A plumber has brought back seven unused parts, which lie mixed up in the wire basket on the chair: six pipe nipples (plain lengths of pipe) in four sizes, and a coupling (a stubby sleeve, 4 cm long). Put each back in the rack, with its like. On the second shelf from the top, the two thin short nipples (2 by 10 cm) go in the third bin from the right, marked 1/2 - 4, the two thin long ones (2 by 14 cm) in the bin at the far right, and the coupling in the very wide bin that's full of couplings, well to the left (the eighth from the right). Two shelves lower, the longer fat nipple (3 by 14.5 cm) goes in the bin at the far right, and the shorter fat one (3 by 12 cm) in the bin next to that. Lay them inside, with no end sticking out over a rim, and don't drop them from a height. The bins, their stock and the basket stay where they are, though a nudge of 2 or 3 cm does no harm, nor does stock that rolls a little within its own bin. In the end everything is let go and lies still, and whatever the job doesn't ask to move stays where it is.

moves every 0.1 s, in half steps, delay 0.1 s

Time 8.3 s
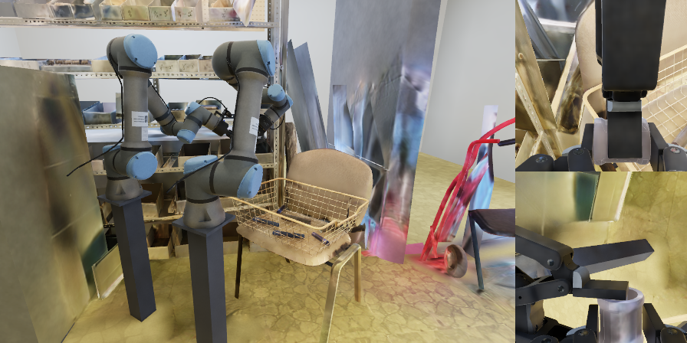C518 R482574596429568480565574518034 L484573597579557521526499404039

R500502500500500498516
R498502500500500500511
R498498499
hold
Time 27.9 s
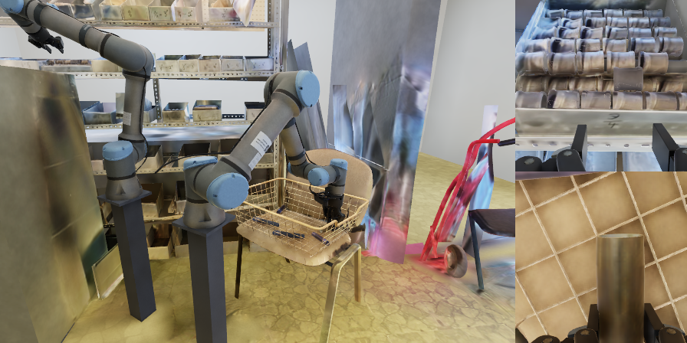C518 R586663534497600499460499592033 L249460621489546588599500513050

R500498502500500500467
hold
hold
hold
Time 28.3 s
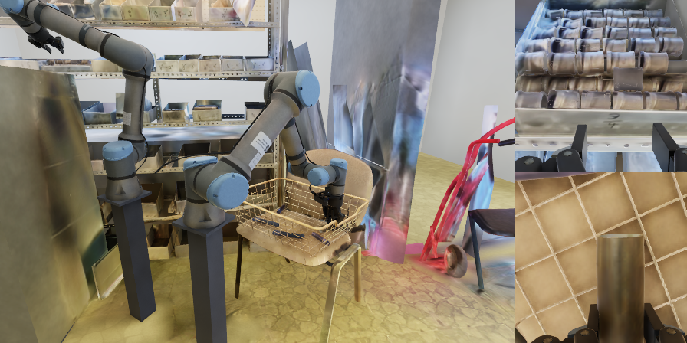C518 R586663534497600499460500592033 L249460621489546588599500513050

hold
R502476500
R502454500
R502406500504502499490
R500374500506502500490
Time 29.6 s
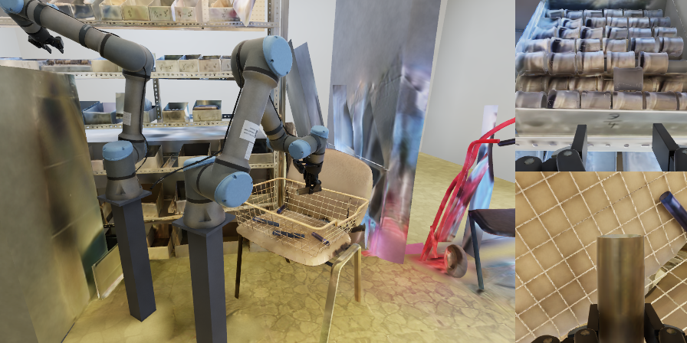C518 R559623557496595531470469590033 L249460621489546588599500513050

R373456601528508505490
R373456602528508505490
R373456602528506505490
R373456602531506507490
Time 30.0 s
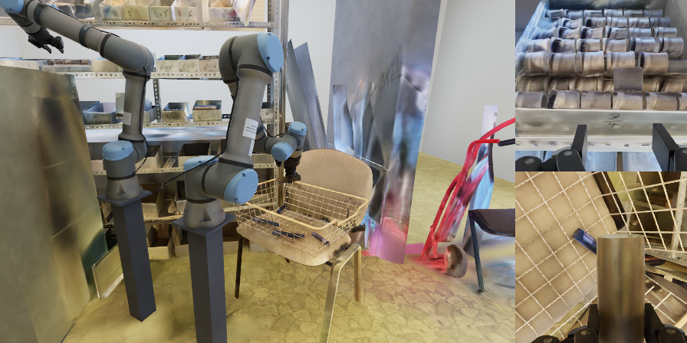C518 R533614578495587550476451584033 L249460621489546588599500513050

R373454601531506507490
R373456601531506507490
R373458601529506507490
R373460601529506507490
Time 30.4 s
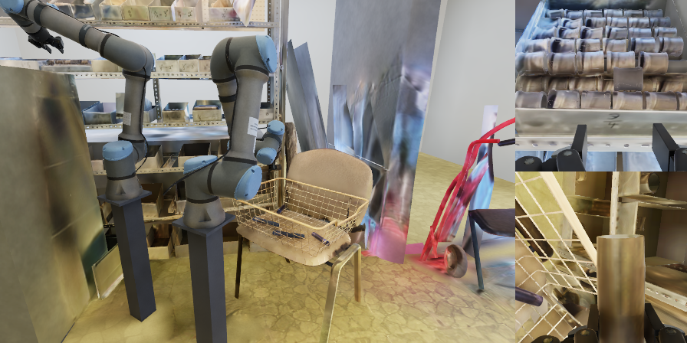C518 R510605597494575566481434573033 L249460621489546588599500513050

R372458599527506508490
R372458599527506508490
R372458599529506509490
R373458601529506509490
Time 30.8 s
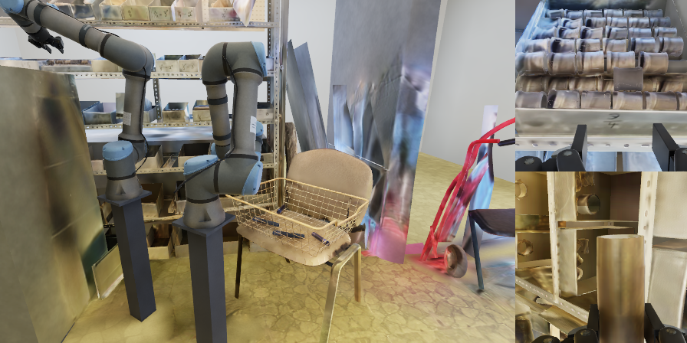C518 R487597615494562579487421561033 L249460621489546588599500513050

R376458604529504509490
R379458609529504509490
R395464615531504509490
R409470620529504509490
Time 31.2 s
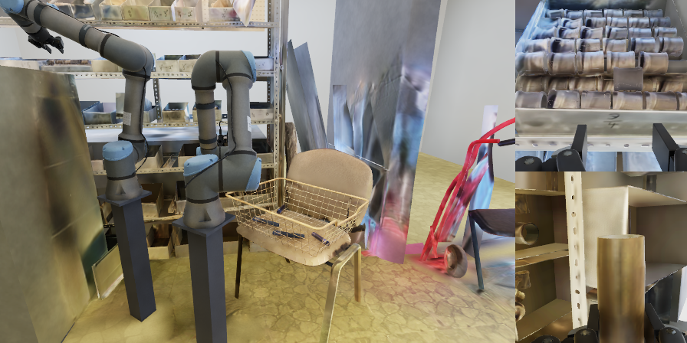C518 R465589635493545589494411545033 L249460621489546588599500513050

R445484601522502507490
R472494577516502504490
R495502536507502502490
R500500515
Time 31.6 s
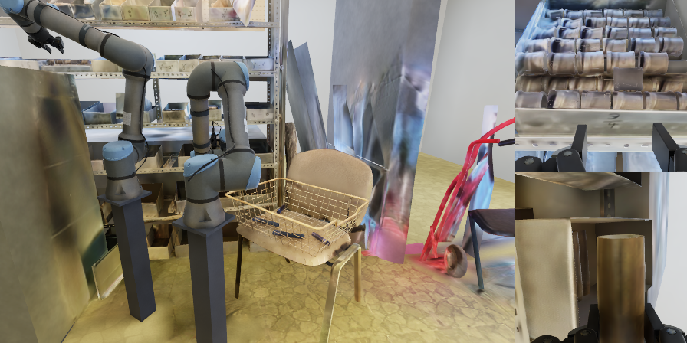C518 R458587650493535593497406535033 L249460621489546588599500513050

hold
hold
hold
R496498517
R493496537504498499490
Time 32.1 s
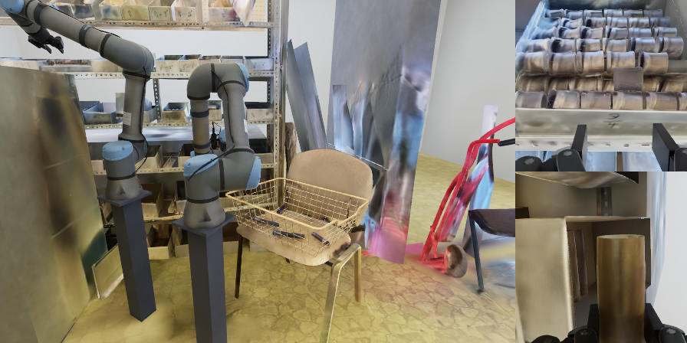C518 R458587651494534594498406534033 L249460621489546588599500513050

R491494560506500500490
R492498566
R494496572504500501490
R494500572504500501490
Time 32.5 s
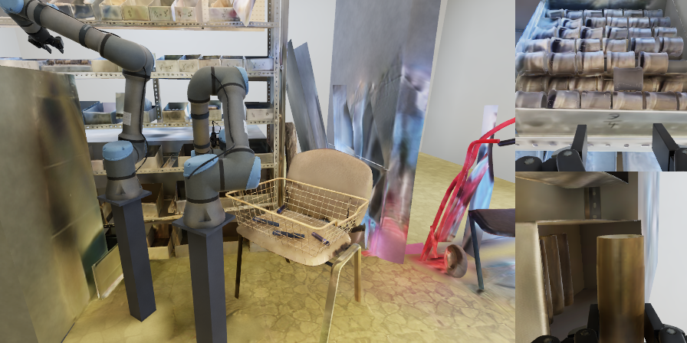C518 R456585663493531595498405531033 L249460621489546588599500513050

R496504573506500500490
R496508573
R500512572
R500516572
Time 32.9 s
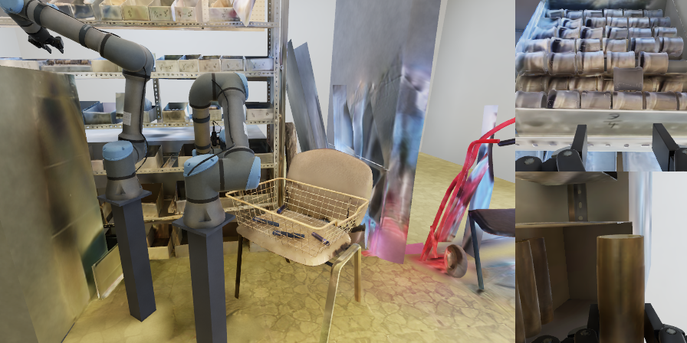C518 R455586676493529596498404528033 L249460621489546588599500513050

R501524570
R501530568
R502538564496500499490
R501544560491500498490
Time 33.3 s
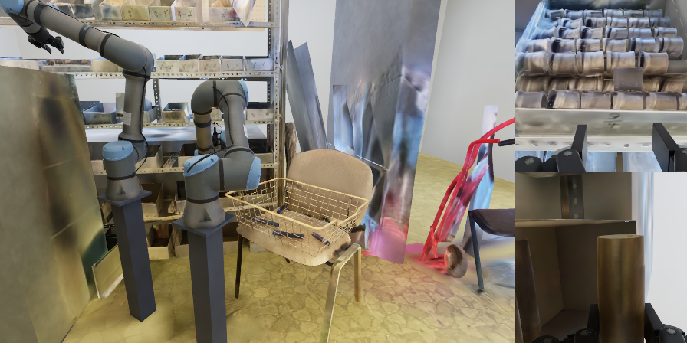C518 R455590689493529595498404529033 L249460621489546588599500513050

R500554549483500498490
R501562543477500498490
R503562526468500498490
R503558512467500498490
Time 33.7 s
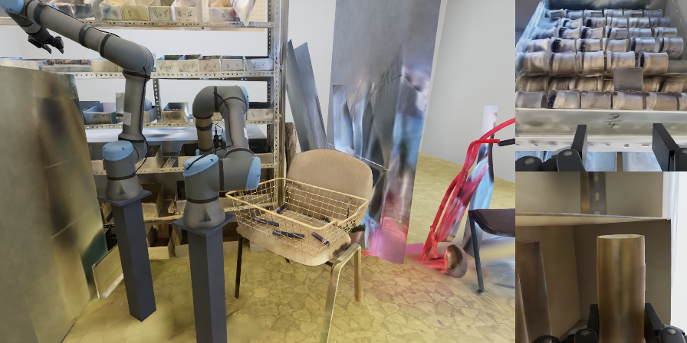C518 R454600697493542591497409542033 L249460621489546588599500513050

R503546495468500498490
R502532493473500499490
R501522489477500498490
R501518489479500499490
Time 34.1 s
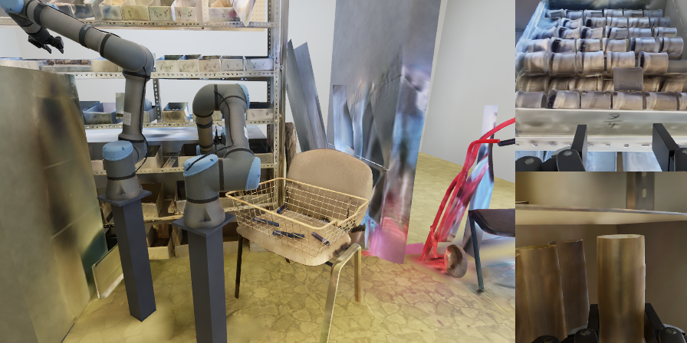C518 R454608695494559581496419559033 L249460621489546588599500513050

R501512489481500499490
R501512489481500499490
R503502495489502499514
R502496501498502500508
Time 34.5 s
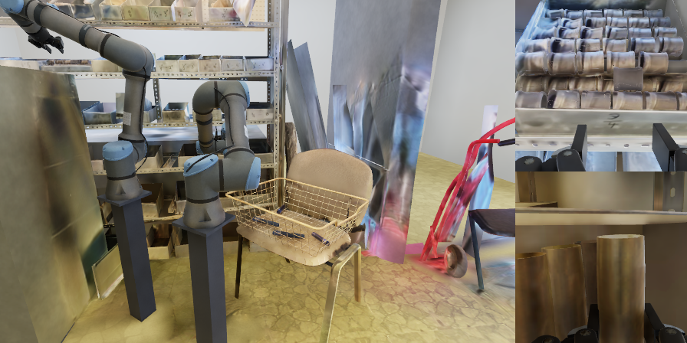C518 R454610694494567574495426567033 L249460621489546588599500513050

R503492503502500500508
R500492500
hold
hold
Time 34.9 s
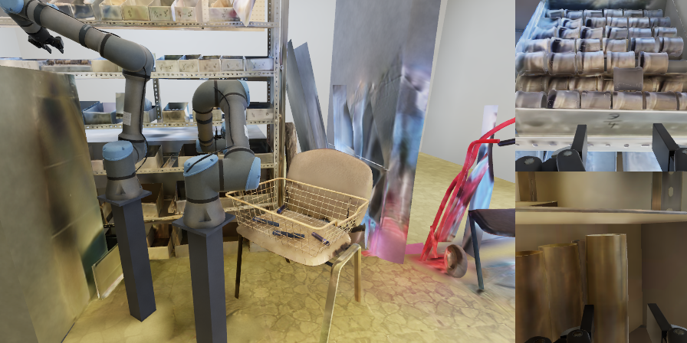C518 R454609694495567574495426567041 L249460621489546588599500513050

hold
hold
R501494506509500502500
R501484512519500501500
R501472518532500502500
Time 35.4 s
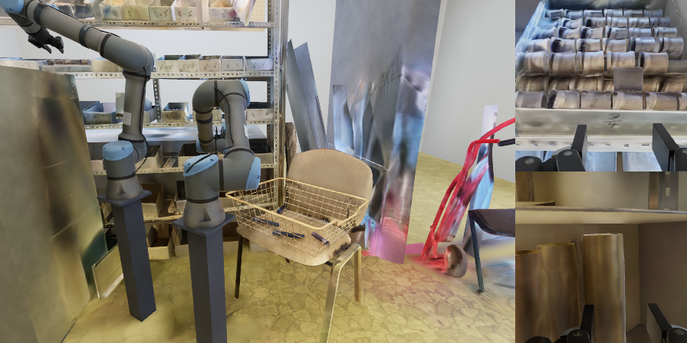C518 R455607695494563578495422563041 L249460621489546588599500513050

R501470518536502503500
R499460511540500504500
R498452500540500502500
R498442476533500502500
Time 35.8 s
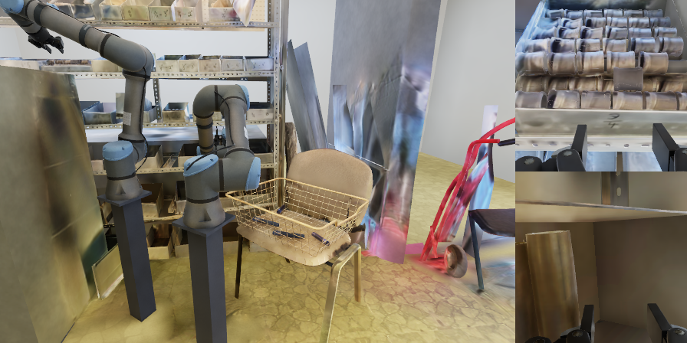C518 R455600697494545589497410544041 L249460621489546588599500513050

R497442457527500501500
R499444430517500502500
R498446418513500501500
R500460397
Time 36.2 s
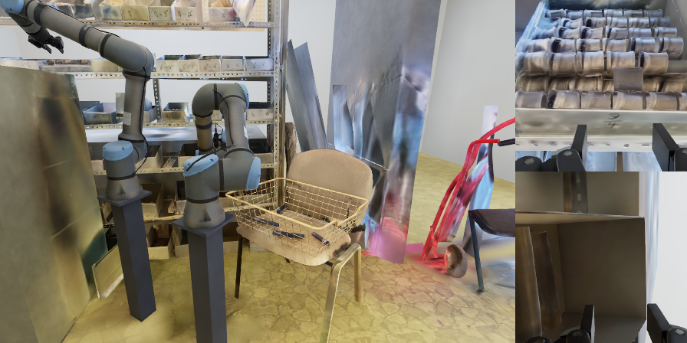C518 R455589686493529595498404529041 L249460621489546588599500513050

R499470385500500500500
R505486375494500500500
R507494374492500500500
R511506373490500501500
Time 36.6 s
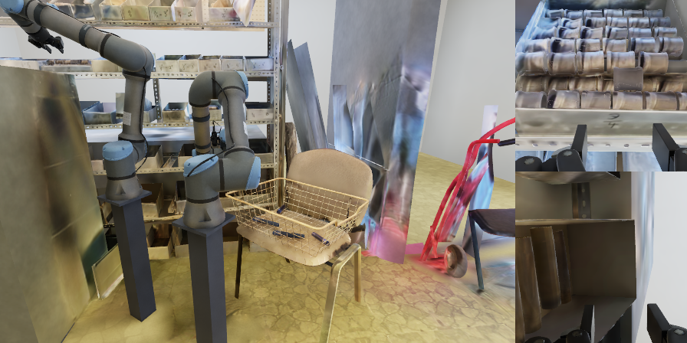C518 R456585667494530595498405530041 L249460621489546588599500513050

R512508371488500501500
R523514364478500502500
R533518355468502504500
R554528356463504507500
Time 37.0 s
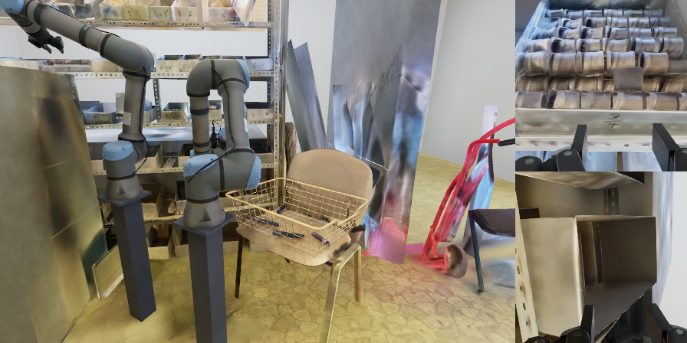C518 R460588639493543590499410543041 L249460621489546588599500513050

R568534361465506507500
R579540366465506507506
R579542366464506505506
R582542368464506505508
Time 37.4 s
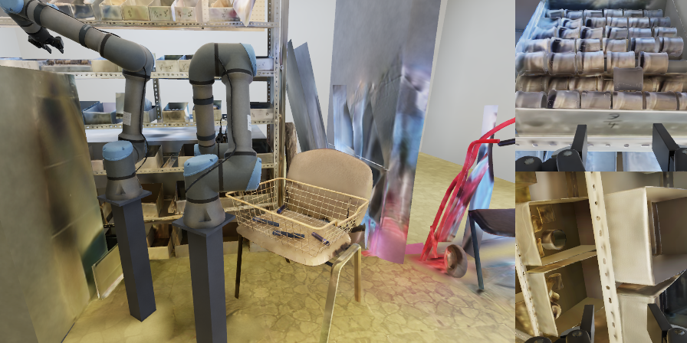C518 R474594614494563578505422563046 L249460621489546588599500513050

R584542367464506505500
R584542367464508505500
R584542367464508505500
R582544368466508503500
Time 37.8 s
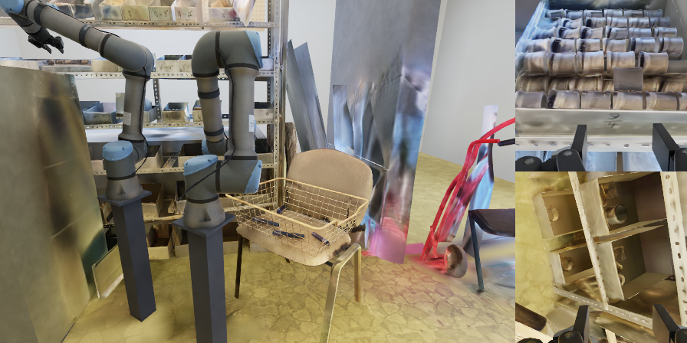C518 R487601593495577564509437577048 L249460621489546588599500513050

R582542368466508503500
R582544368466508503506
R582542368466508503506
R584542367463508501507
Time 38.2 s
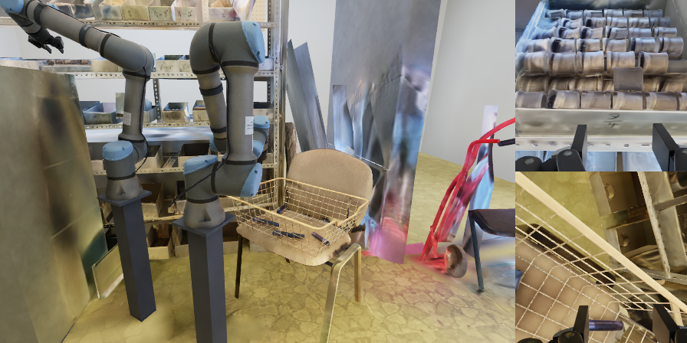C518 R504610565497590543515458589054 L249460621489546588599500513050

R584540367463510501500
R584542369465510501500
R582544368467510500500
R581552372467508498500
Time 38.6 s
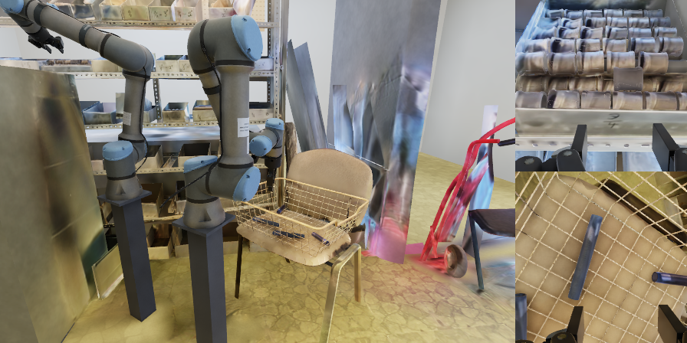C518 R517617544498597524521476595056 L249460621489546588599500513050

R579560373465510499500
R569580390469508500506
R558594405475508500506
R534588446485504500506
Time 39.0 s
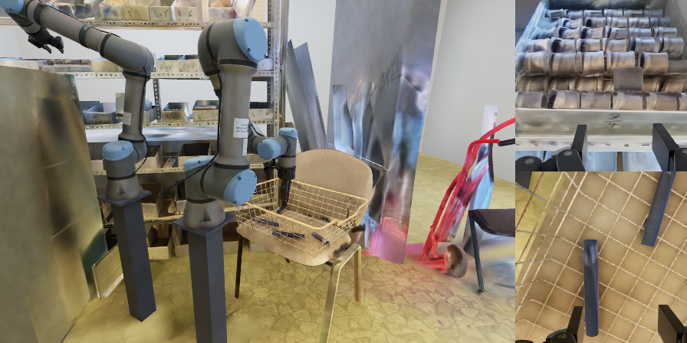C518 R532631520499600503526498596061 L249460621489546588599500513050

R514572476494502500500
R502536500
R498516500
R500500500
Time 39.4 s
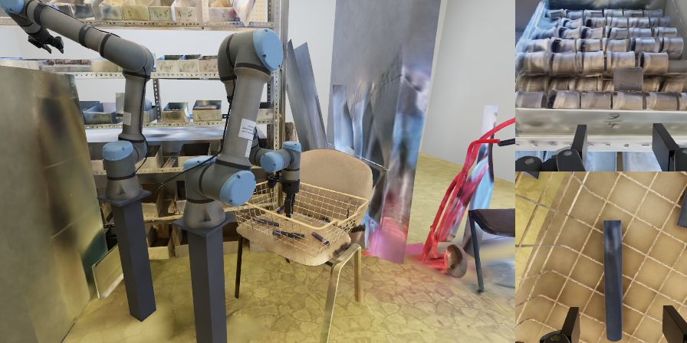C518 R534640517500600500527500596062 L249460621489546588599500513050

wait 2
R500520500500500500495
R498538500500500500495
R498570499500500500486
R498590499500500500491
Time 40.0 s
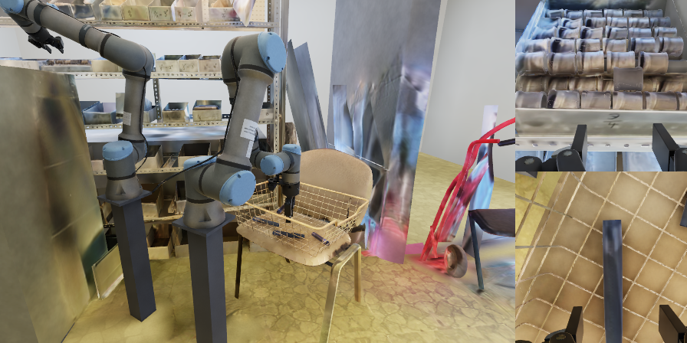C518 R534644517500600500527500596057 L249460621489546588599500513050

R498586499500500500489
R498570499
R498548500
R498546500
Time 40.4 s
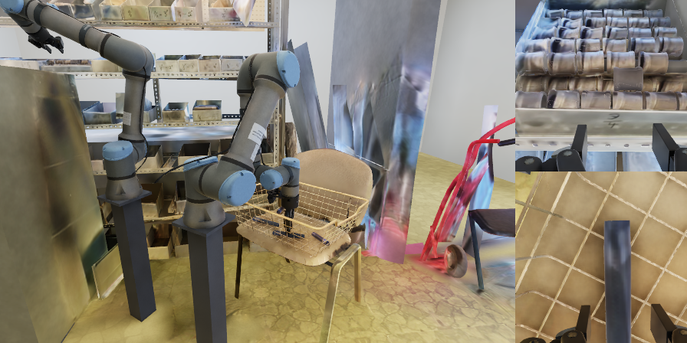C518 R534658517500600500527500596046 L249460621489546588599500513050

R500524500498500500460
R500512500498500500460
R500500500500500500460
R500500502500500500470
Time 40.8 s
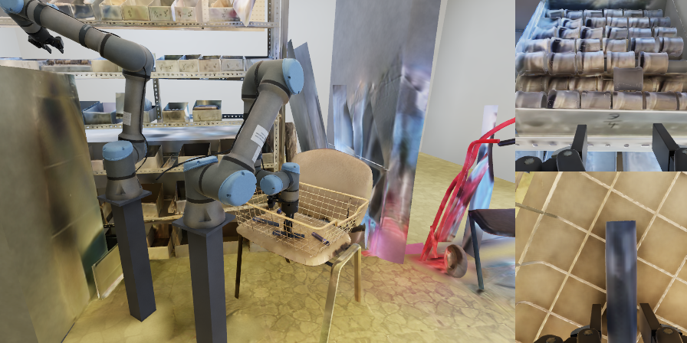C518 R534662517500600500527500596026 L249460621489546588599500513050

R498500500500500500478
R500502498500500500478
R500500500500500500478
hold
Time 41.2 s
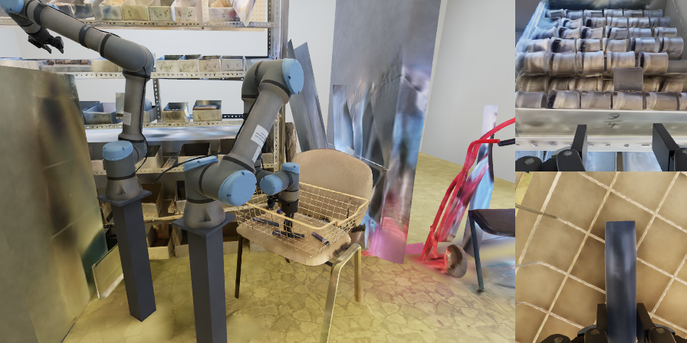C518 R534662517500600500527500596022 L249460621489546588599500513050

hold
hold
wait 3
R500478500
R500456500
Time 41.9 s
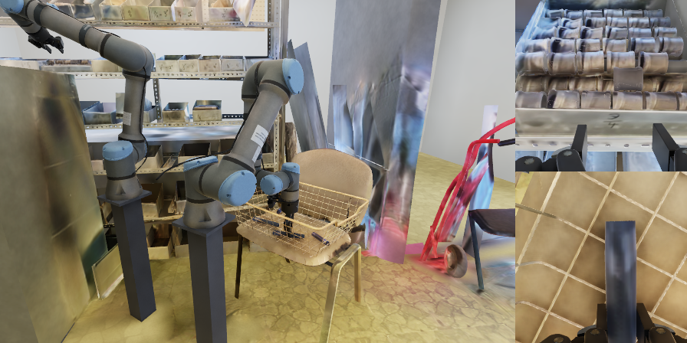C518 R534662517500600500527500596022 L249460621489546588599500513050

R500406500504498501490
R500374500508498500490
R496346517519496501490
R492346535525494502490
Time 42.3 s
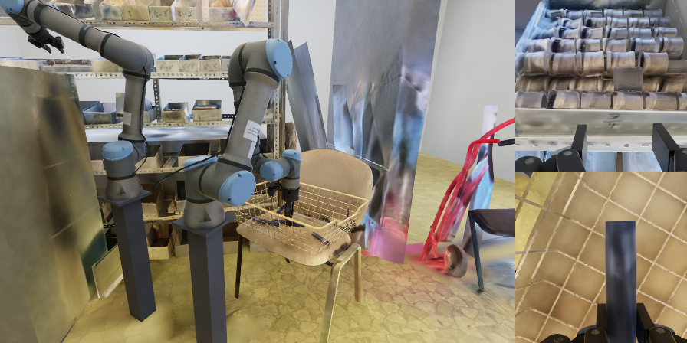C518 R534645517499600503526497596022 L249460621489546588599500513050

R485350562532492502490
R482354577532492502490
R477360588533492502490
R476360591531492500490
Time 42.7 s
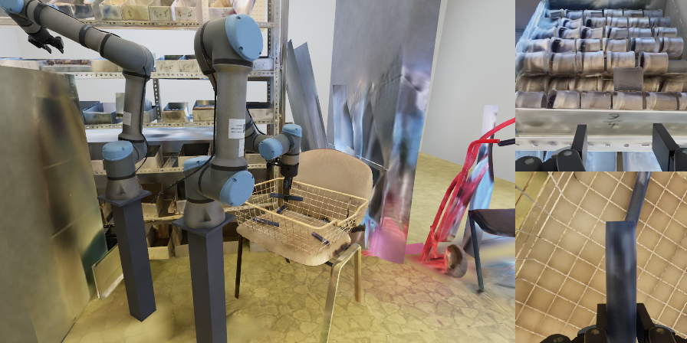C518 R531618528497598522522480595022 L249460621489546588599500513050

R474362593531494500490
R475362597531494500490
R477364595533494500490
R475364595533492500490
